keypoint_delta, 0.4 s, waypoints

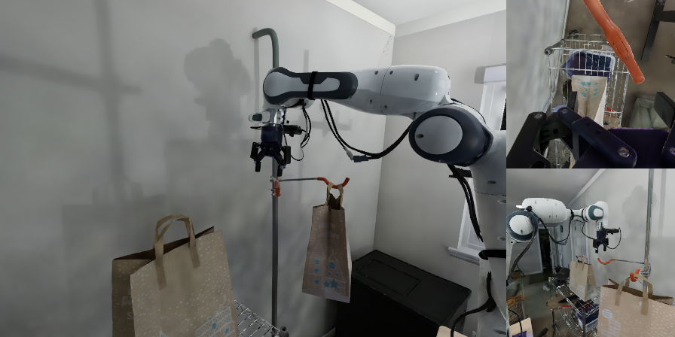R 53 167 833, -8 100 -4, 78 4 -63, 88. Camera 605, 0 17 98, 100 -1 0

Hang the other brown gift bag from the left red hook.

R628503592513504508529498532
